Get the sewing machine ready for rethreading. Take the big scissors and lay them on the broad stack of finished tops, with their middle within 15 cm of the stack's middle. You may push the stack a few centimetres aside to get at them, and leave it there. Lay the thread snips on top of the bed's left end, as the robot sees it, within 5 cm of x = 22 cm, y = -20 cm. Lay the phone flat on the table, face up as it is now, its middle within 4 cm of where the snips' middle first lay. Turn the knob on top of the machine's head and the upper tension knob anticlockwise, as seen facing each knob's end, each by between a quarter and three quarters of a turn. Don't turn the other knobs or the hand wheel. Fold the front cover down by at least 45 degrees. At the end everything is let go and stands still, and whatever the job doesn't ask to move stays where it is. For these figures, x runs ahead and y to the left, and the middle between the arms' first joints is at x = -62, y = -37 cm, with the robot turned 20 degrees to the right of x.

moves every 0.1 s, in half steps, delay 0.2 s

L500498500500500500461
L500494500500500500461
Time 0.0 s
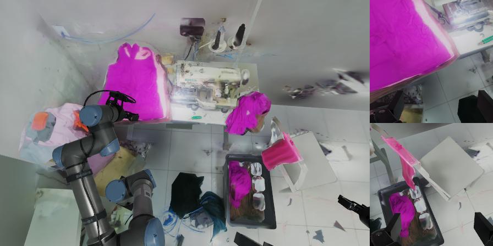C569 R675733250518588543591501459088 L429731355518588545592501461087

L500494500500500500462
L500496500500500500479
L500500500500500500495
hold
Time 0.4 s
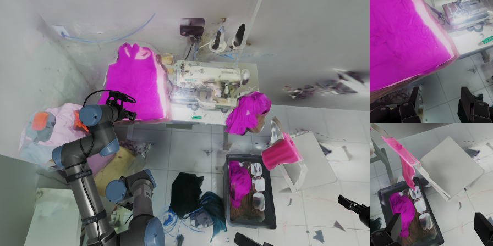C569 R675733250518588543591501459088 L429731355518588545592501461050

hold
L501502506
L506508523500504500500
L513518548502510500500
L524532573502518498500
L538546593504522497500
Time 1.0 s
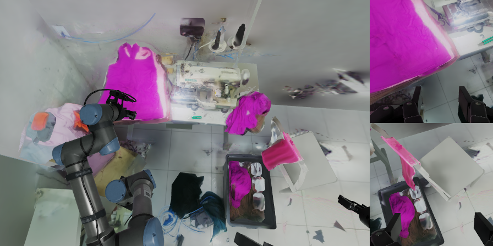C569 R675733250518588543591501459088 L430732359519588544591501459048

L554564606504526497500
L574580614506528497500
L593598617503532495500
L615616613503534495500
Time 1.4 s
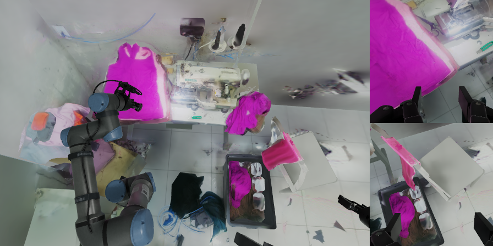C569 R675733250518588543591501459088 L437740374526586544585501447048

L632632599503536495500
L649646580505538495500
L660656560505538493500
L667664536503538493500
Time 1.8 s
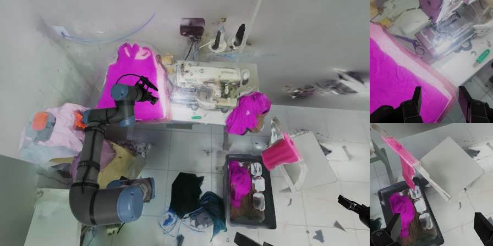C569 R675733250518588543591501459088 L458761394537584539572501430048

L667666512503536493500
L661662488503534495500
L649654470503532495500
L634640457501530496500
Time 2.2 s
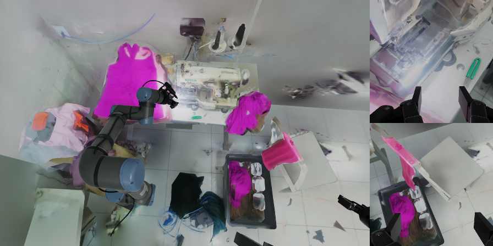C569 R675733250518588543591501459088 L487789400549581531554500416048

L612622449501526496500
L592604448501520496500
L565578457502514498500
L540548472500510498500
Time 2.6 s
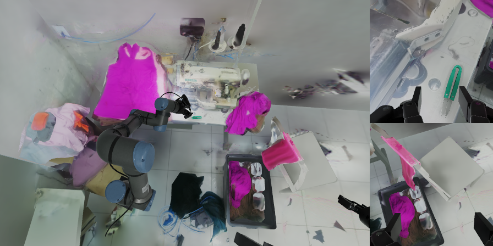C569 R675733250518588543591501459088 L511813393556579523538500408048

L518522487
L505506495
hold
hold
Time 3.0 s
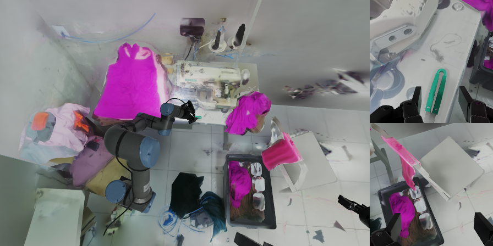C569 R675733250518588543591501459088 L517822389558579520533500406048

hold
L499510504500510500500
L498522509500520500500
L498520509500518500500
L497522507500512500500
L499524504500508500500
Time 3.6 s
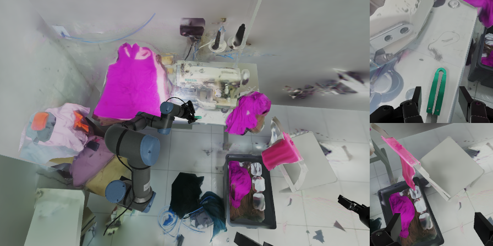C569 R675733250518588543591501459088 L518824390560579516526500403048

L497534507500510500500
L497526505500508500500
L496518503
L498510500
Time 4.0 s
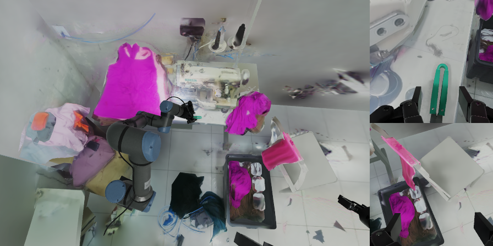C569 R675733250518588543591501459088 L517828390560579512520500402048

L498508500
L498508500
L498506500500500500460
L498504500500500500460
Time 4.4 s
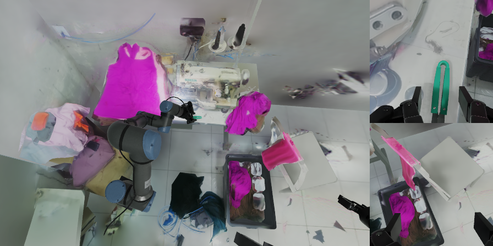C569 R675733250518588543591501459088 L517830391561579511518500402048

L498502500500500500460
L498502500500500500470
L498502500498500500481
L498502500498500500481
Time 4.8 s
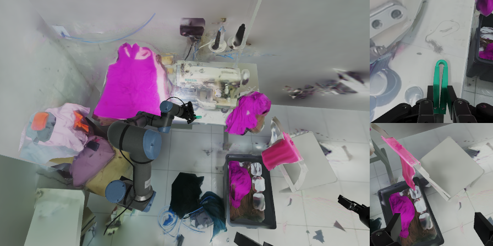C569 R675733250518588543591501459088 L517830391561579512518500402018

L500502500498498500481
hold
hold
hold
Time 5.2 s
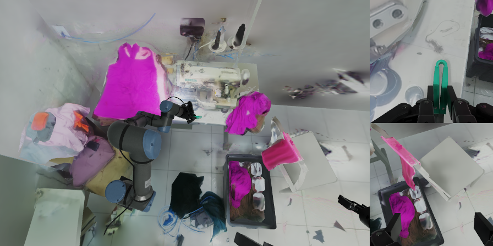C569 R675733250518588543591501459088 L517830391561579511519500402018

hold
L497458493
L492412489
L486402492502484500490
L484428499502468500490
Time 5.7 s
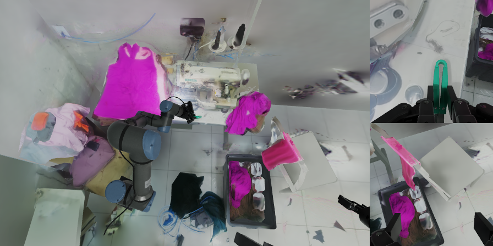C569 R675733250518588543591501459088 L517827390560579511519499402018

L478454504502456500490
L478452504500456500490
L474454505502456500490
L476452502500456500490
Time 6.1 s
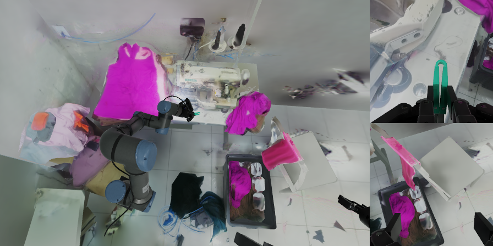C569 R675733250518588543591501459088 L513815390557579523537500407018

L474454505502456500490
L475454507500456500490
L471454507502456500490
L467452508502456500490
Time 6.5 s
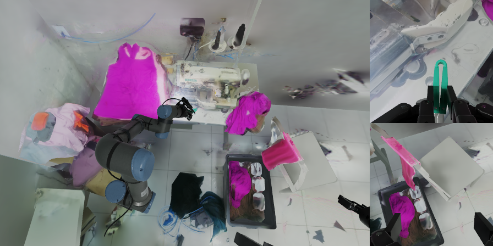C569 R675733250518588543591501459088 L508807391548579537561500421018

L463450511502456500490
L460448514502456498490
L458446516500456498490
L457446518502456498490
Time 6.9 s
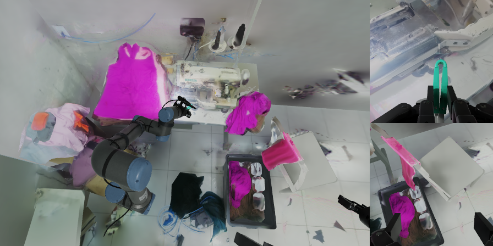C569 R675733250518588543591501459088 L502800393536579549580500441018

L459448520500456500490
L457448518502456500490
L459446518502456500490
L457446518502456500490
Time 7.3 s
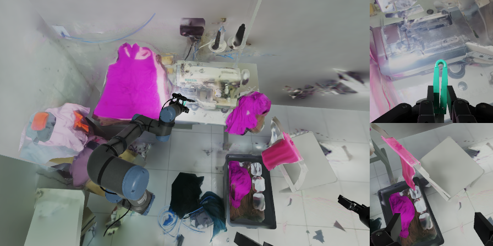C569 R675733250518588543591501459088 L494791396521579557594500465018

L474464513502472500490
L489480506502488500490
L504494499
L504496499
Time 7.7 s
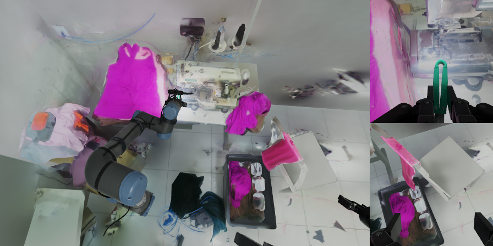C569 R675733250518588543591501459088 L487784399507579561599501487018

L504496499
L500496500
hold
hold
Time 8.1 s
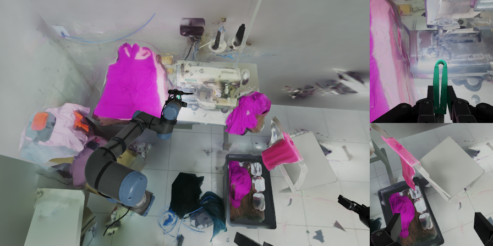C569 R675733250518588543591501459088 L487784398508579561599501487018

hold
hold
L489520530
L465558586
L453576610
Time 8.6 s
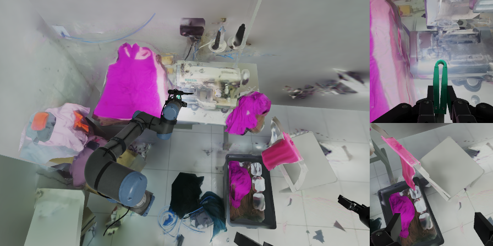C569 R675733250518588543591501459088 L487784399508579561599500487018

L465554574
L488518525
hold
hold
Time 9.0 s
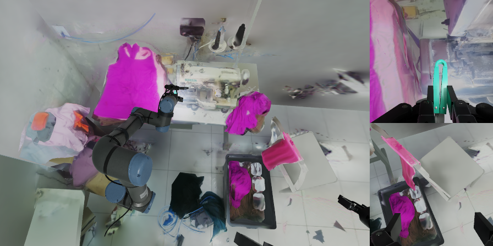C569 R675733250518588543591501459088 L481793413508579561599500487018

hold
L502506512
L504512522
L505516529
L504516530
L502512524
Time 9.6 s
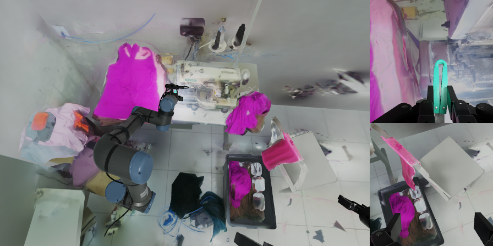C569 R675733250518588543591501459088 L482795415508579561599500487018

L504514524
L505514526
L505518529
L505518529
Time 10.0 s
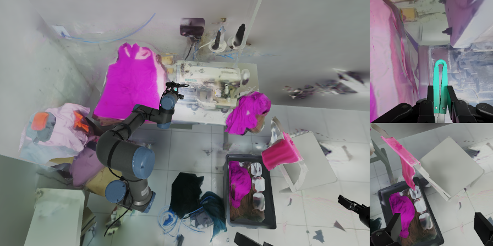C569 R675733250518588543591501459088 L482797419508579561599500487018

L504514522
L502512512
L501510504
L500508502
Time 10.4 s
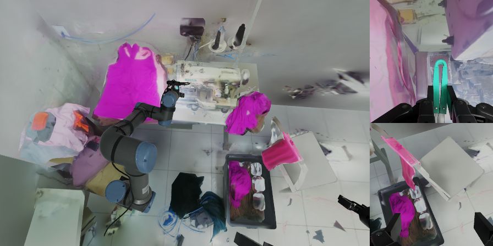C569 R675733250518588543591501459088 L483800424508579561599500487018

L500508500
L500504500500500500514
L500504500500500500513
L500504498498500500513
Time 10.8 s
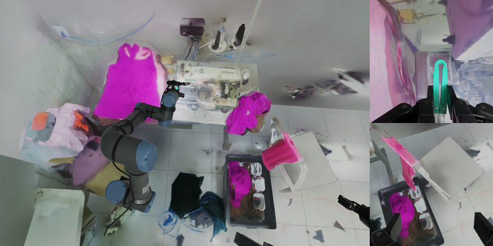C569 R675733250518588543591501459088 L483801424508579561599500487018

L504504497498502498506
L500500500500500500500
hold
L498498500
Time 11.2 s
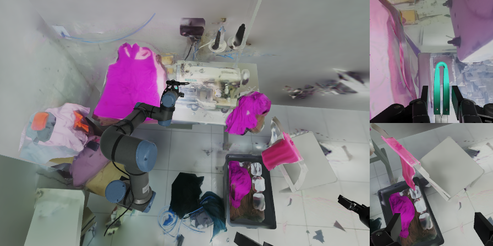C569 R675733250518588543591501459088 L482800425507578562599501487031

hold
hold
L499480484
L498458468
L465430474
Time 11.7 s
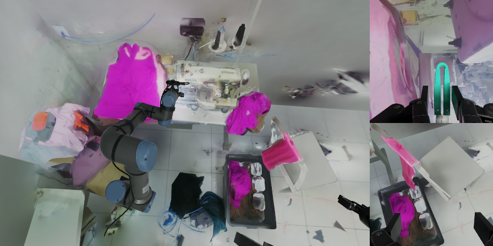C569 R675733250518588543591501459088 L482800425507578562599501488031

L435418492
L406416520491504496500
L405422528482506493500
L402424541474508491500
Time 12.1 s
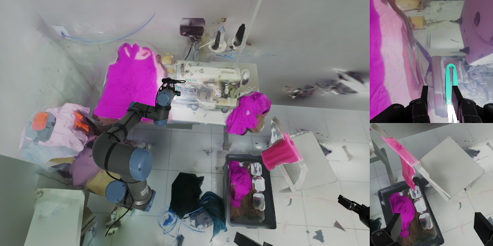C569 R675733250518588543591501459088 L473787422508579561599500487031

L406426542474508491500
L404426544473510489506
L404428544473510489506
L438452528482506493505
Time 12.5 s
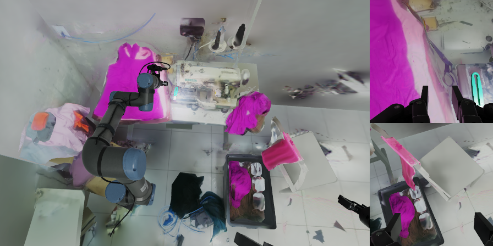C569 R675733250518588543591501459088 L458775428515586548598493483031

L472482513493502497500
hold
hold
hold
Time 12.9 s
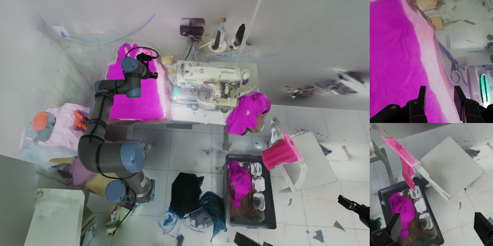C569 R675733250518588543591501459088 L448768433520590539597487481037

hold
L503502504498498500500
L509510517491494498500
L521526537483488497500
L532544553477482494500
L543562565471476495500
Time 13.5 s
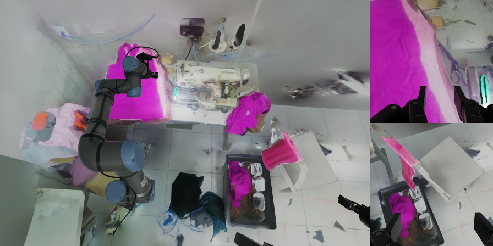C569 R675733250518588543591501459088 L449769435519591537598486483037

L550576570464470494500
L560592570459466497500
L567604563457464500500
L571614552458464504500
